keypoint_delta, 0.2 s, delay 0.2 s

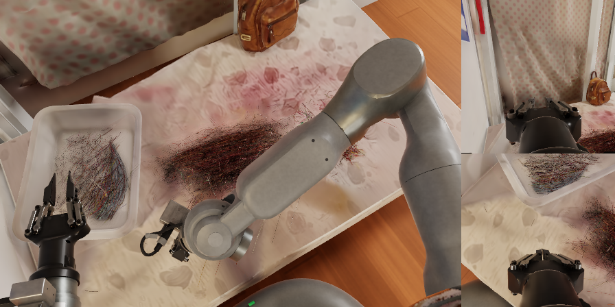R -121 879 211, -33 93 16, 41 -1 91, 1. L -291 617 259, -20 18 96, 98 0 20, 24. Camera 934, 0 90 44, 100 0 0

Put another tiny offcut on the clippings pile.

R582467540511500521512499510 L500500500505500501496500499
